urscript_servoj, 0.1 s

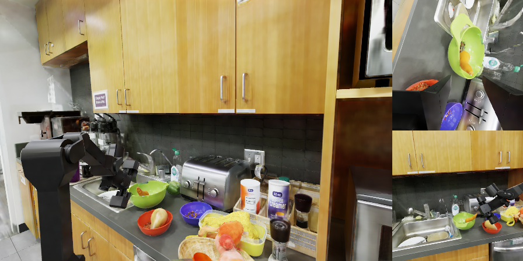R joints 42 94 58 -3 10 -78, 359 283 163, 68 38 -62, 57 25 78, 48. Camera -81 -402 491, 79 61 -12, 61 -79 -2
servoj([0.7343, 1.6440, 1.0113, -0.0561, 0.1732, -1.3671])
rq_move(113)

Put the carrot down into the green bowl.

servoj([0.7398, 1.6158, 1.0014, -0.0797, 0.1803, -1.3608])
rq_move(114)
